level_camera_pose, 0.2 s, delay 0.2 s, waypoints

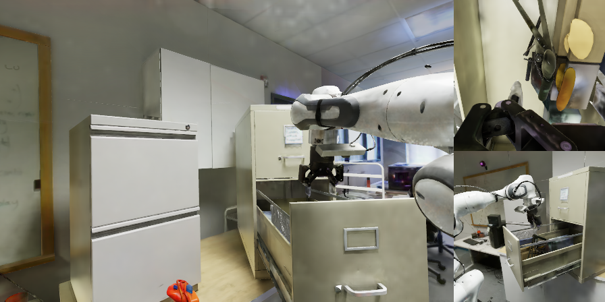R 309 141 744, -2 99 15, -99 0 -11, 77. Camera 555, 0 -2 100, 100 3 0
R577535436498599515401500489077

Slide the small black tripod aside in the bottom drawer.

R580537434499599514401501486077
